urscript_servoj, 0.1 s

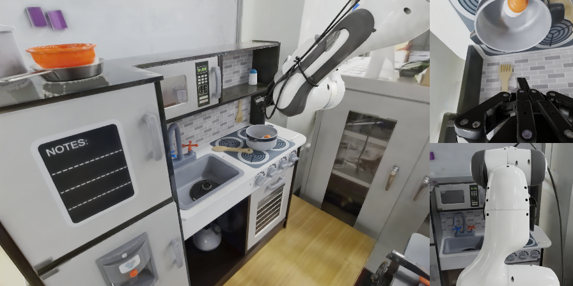R joints -12 23 -3 -121 6 188 -7, 717 -205 157, 68 -21 -70, 27 96 -2, 0. Camera 238 455 458, 65 -58 -49, -68 -74 -3
servoj([-0.2011, 0.4061, -0.0605, -2.1064, 0.1126, 3.2878, -0.1183])
rq_move(254)

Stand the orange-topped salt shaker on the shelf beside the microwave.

servoj([-0.1848, 0.4017, -0.0832, -2.0645, 0.1168, 3.1321, -0.1070])
rq_move(144)
